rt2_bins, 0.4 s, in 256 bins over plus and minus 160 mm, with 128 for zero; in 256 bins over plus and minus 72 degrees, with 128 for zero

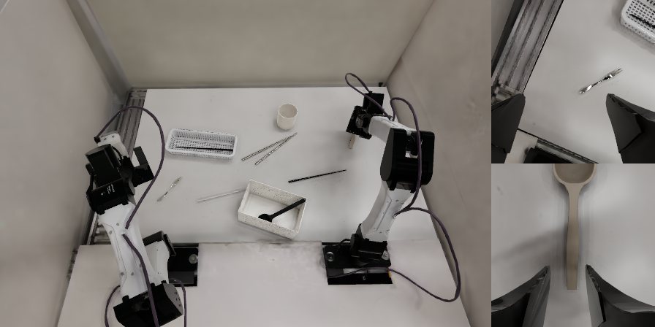R 465 -388 58, 57 -23 -79, -37 -93 0, 36. L 206 394 211, 68 30 -67, 40 -92 0, 92. Camera -173 53 951, 49 -1 -87, -2 -100 0

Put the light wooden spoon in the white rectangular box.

0 128 128 128 128 128 128 152 128 128 128 128 128 128 0
